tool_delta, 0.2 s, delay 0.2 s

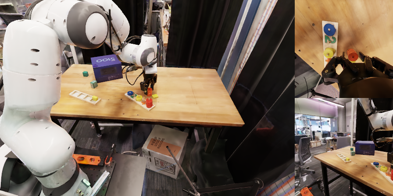R 10 577 793, 0 100 -1, 61 0 80, 56. Camera 603, 0 62 78, 100 0 0

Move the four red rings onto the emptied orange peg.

R496490442500500499501
